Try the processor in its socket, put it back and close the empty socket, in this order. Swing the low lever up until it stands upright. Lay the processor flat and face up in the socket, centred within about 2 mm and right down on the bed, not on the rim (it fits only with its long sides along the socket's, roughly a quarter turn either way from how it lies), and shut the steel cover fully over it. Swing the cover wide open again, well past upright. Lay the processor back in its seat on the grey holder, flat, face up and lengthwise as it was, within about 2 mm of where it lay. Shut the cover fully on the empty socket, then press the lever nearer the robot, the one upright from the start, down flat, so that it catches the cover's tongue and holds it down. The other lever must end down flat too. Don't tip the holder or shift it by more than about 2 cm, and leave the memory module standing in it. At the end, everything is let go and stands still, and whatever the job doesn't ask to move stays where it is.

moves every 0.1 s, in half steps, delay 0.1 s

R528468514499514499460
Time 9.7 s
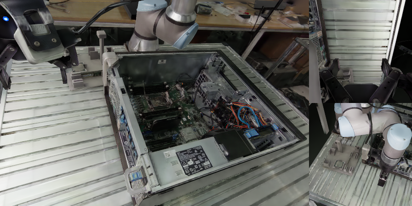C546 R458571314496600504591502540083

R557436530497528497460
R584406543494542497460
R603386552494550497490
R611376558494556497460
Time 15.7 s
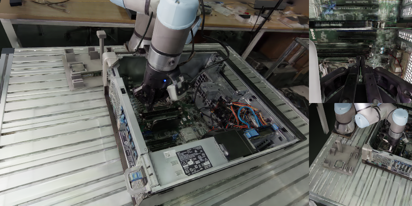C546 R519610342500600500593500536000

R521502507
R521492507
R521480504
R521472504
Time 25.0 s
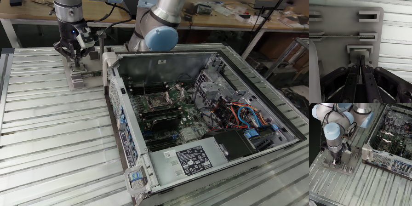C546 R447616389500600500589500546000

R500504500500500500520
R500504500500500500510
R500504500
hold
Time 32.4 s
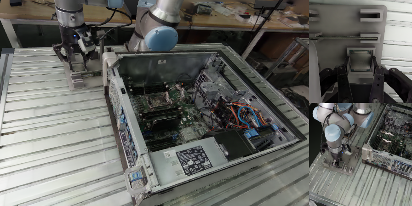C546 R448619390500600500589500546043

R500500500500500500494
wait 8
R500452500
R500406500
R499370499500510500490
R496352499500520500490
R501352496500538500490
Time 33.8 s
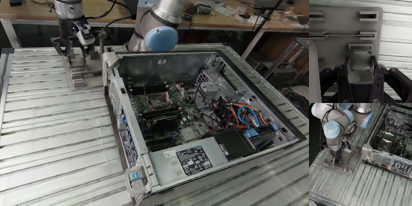C546 R448611390500600500589500545043

R506358494500550500490
R520366486500558500490
R532374478500564500490
R546384467500566500490
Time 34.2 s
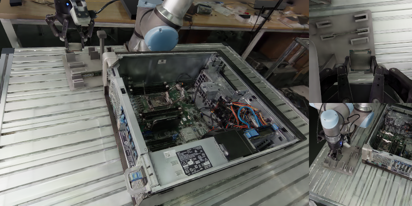C546 R449592389500600500597500525043

R556394460500568500490
R564400454500568500490
R570404451500568500490
R573406448499568501490
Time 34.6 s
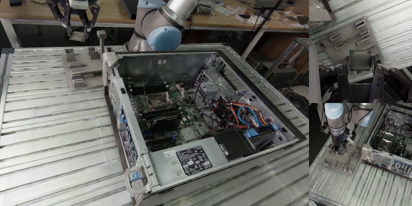C546 R455581385501600500600499500043

R573406448499568501490
R574406447499568501490
R574406447500568500490
R576406448500568500490
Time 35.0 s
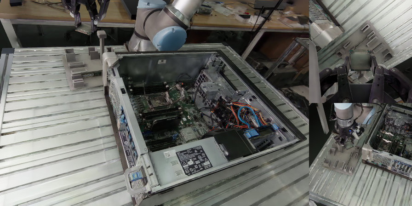C546 R463570378500600500596500472043

R576408448500568500490
R576408448500568500490
R576408448500568500490
R576408448500568500490
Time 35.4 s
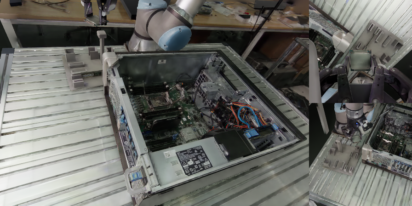C546 R472559372500600500584500446043

R574408447500568500490
R573408448500568500490
R573408448500568500490
R576408448500568500490
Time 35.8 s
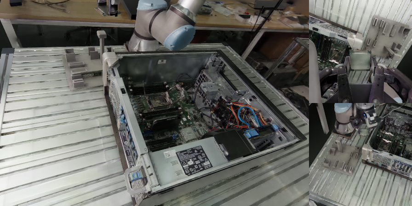C546 R481548366500600500565500424043

R576408448500568500490
R557430461500550500490
R541452473500534500490
R524472484500520500490
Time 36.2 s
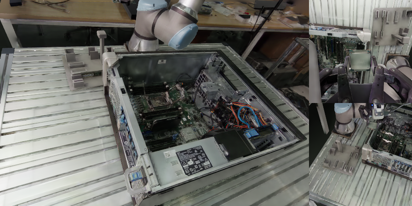C546 R490537360500600500541500409043

R511484491500510500490
R506492497
R503496497
hold
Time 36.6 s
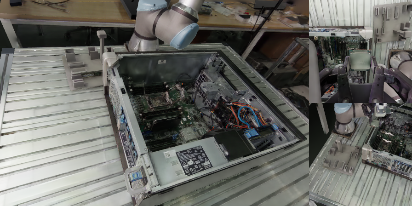C546 R491535359500600500537500407043

hold
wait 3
R501510496
R508538486
R522580469
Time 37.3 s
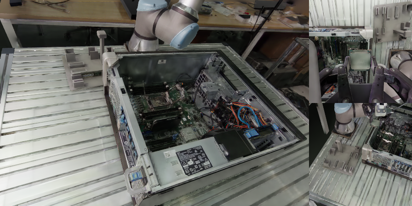C546 R492536358500600500537500407043

R539630454
R563678447
R588718449
R614746463
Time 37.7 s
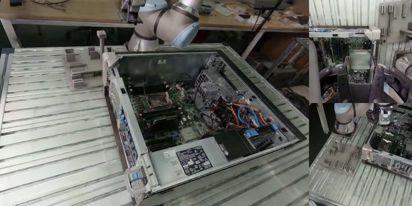C546 R496549353500600500537500407043

R596696479
R609700500
R618700523
R626704542
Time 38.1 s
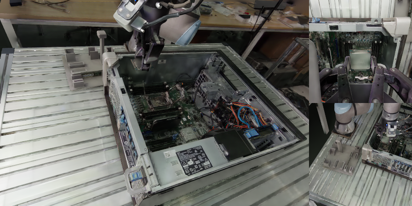C546 R510578349500600500537500407043

R625694558
R610666565
R583624558
R556580543
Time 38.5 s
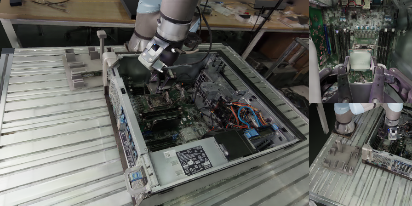C546 R523598355501600500537500407043

R531546528
R516524515
R509512508
R503506506
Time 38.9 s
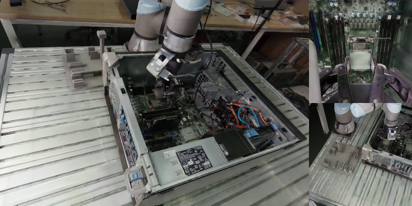C546 R528605359501600500537500407043

R500504503
hold
hold
hold
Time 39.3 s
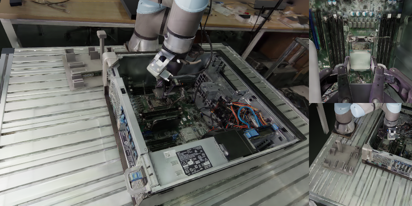C546 R528606359500600500537500407043

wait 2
R499520499
R497560500
R496580501
R497570503
R499550501
R499528501
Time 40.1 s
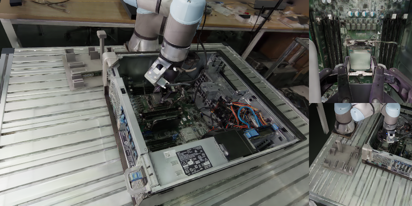C546 R527614359500600500537500407043

R500514500
R500506500
hold
hold
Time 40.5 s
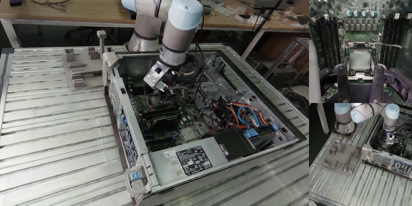C546 R527616359500600500537500407043

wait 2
R500502500
R500504500
R500506500
R500504500
hold
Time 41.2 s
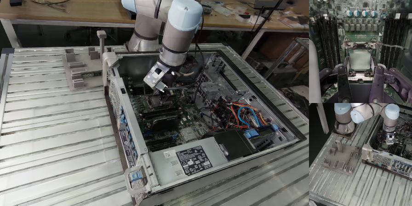C546 R527617359500600500537500407043

hold
hold
hold
R500500500500500500514
R500500500500500500508
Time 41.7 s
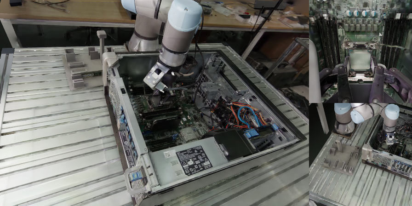C546 R527617359500600500537500407043

R500488500500500500508
R500476500500500500508
R501438501500500500506
R503402500
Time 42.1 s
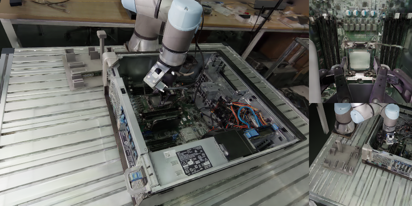C546 R527615359500600500537500407051

R503412500
R503432500
R503460500
R503478500
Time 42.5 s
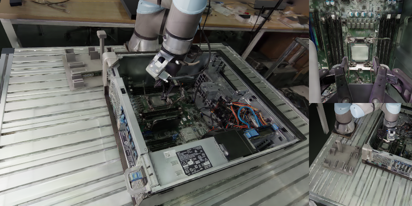C546 R528605360500600500537500407052

R501490499
hold
R500504500
R499508499
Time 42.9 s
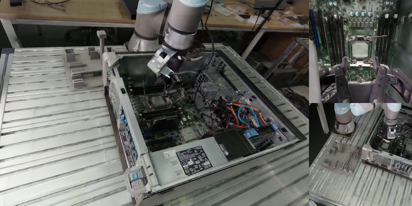C546 R528603360500600500537500407052

R500508500
R500508500
R499508501
R499504501
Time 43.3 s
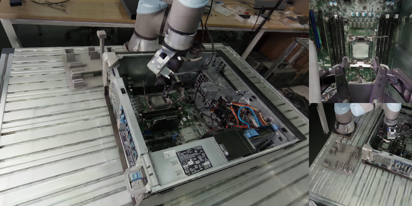C546 R528604359500600500537500407052

hold
hold
hold
hold
R513484504500500500460
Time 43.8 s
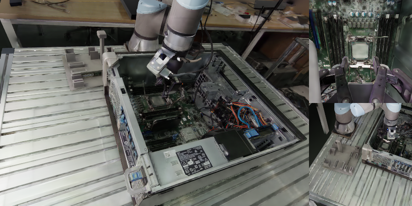C546 R528605359500600500537500407052

R526468508500500500460
R537468511500500500460
R543474514
R545484516499500501460
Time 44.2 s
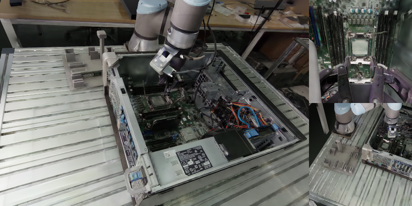C546 R530602360501600500537500407036

R545490516499500501472
R547494515499500501486
R548496516500500500489
R548498516500500500495
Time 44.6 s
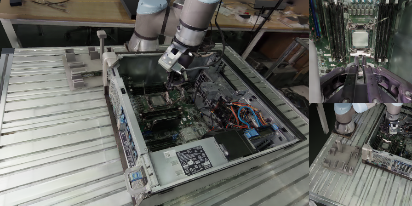C546 R536601363500600500537500407002

R547500518
R547500518
R547500518
R548500516
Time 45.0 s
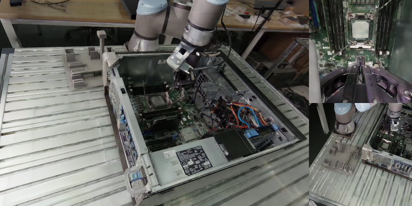C546 R541601364500600500537500407001

R548500516
R545502516
R543510514
R540516514
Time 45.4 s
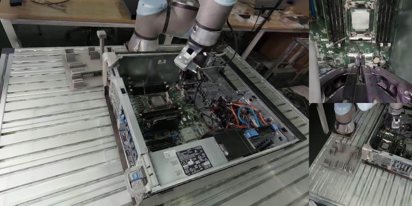C546 R547601367500600500537500407001

R526524508
R514528505
R496520499
R482512493
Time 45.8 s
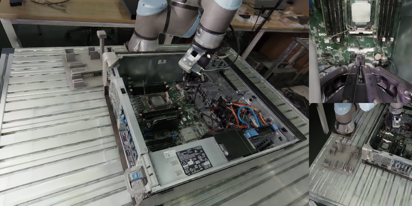C546 R550604368500600500537500407001

R467496488
R457484484
R455480484
R454478481
